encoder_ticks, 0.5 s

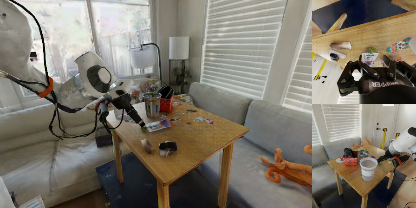R joints 13 -19 -4 -151 -43 154 68, 505 56 54, 49 -20 -85, 38 93 0, 80. Camera 133 -437 385, 64 67 -38, 72 -70 -3
2192,1834,2007,335,1554,3796,2820,80

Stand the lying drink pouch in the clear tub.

2137,1929,2030,347,1441,3872,2930,76
